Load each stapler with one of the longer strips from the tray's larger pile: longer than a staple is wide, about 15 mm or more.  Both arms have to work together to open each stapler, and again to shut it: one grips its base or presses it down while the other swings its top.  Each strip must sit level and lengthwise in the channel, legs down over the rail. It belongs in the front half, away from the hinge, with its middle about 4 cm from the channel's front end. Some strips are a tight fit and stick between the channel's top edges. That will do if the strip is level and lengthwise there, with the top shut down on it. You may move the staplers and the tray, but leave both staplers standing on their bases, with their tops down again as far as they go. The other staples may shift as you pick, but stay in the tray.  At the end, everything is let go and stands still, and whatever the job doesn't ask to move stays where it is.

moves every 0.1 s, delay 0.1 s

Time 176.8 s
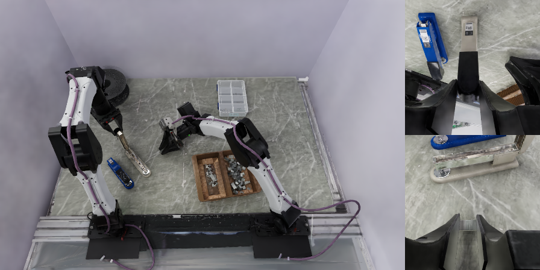C559 R459730367416525452450501587021 L424702377504600492572503569027

R506512501 L494503505502499504490
R506514501 L494503505502499504490
R506517501 L494503505502499504490
R506518500 L494503506502499504490
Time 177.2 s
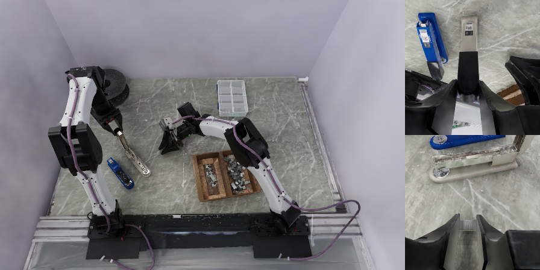C559 R459730368416525452450499587021 L424702377504600492572503569027

R507518500 L494503505502499504490
R507515500 L494503506502499504490
R506512500 L494503505502499504490
R506511500 L494503505502499504490
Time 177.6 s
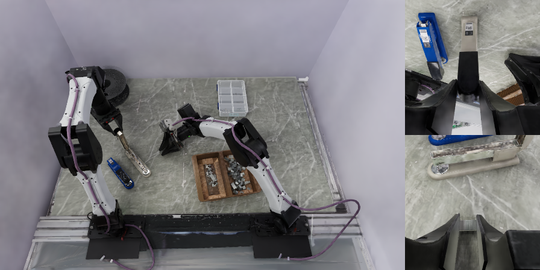C559 R459732367416525452450499587021 L424702377504600492572503569027

R507510500 L494503505502499504490
R507511500 L494503506502499504490
R507511500 L494503506502499504490
R506509500 L494503505502499504490
